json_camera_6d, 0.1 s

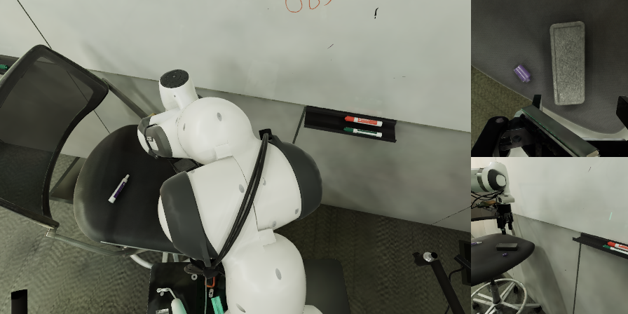R -148 -33 1045, -1 45 89, -48 -79 39, 76. Camera 1009, 0 -45 -89
{"arm": {"position": [-0.148, -0.033, 1.045], "rotation": [-0.880, 0.421, -0.221, -0.475, -0.786, 0.395], "gripper": 0.076}}

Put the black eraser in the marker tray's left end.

{"arm": {"position": [-0.148, -0.032, 1.047], "rotation": [-0.880, 0.421, -0.221, -0.476, -0.785, 0.397], "gripper": 0.076}}
